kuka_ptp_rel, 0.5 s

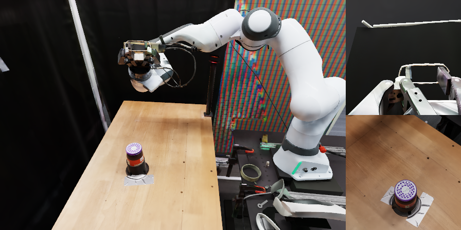R joints -45 45 47 -94 90 65 63, 601 124 558, -22 68 70, 96 28 4, 42. Camera 413 676 730, 13 -80 -58, -99 -16 0

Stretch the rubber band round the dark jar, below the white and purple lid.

PTP_REL {A1 -3.10, A2 2.06, A3 7.91, A4 -6.25, A5 14.82, A6 -4.08, A7 1.14}
GRIP(41.7)
